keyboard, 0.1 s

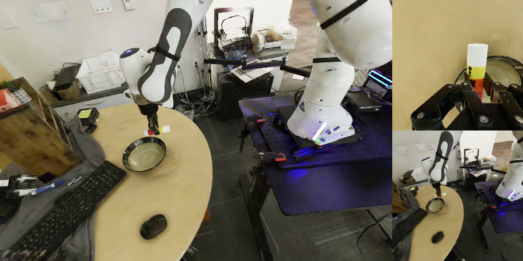R -230 535 558, 0 100 1, 17 1 -98, 29. Camera 661, -7 70 71, 100 10 0

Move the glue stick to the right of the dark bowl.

> a4 w7 x28
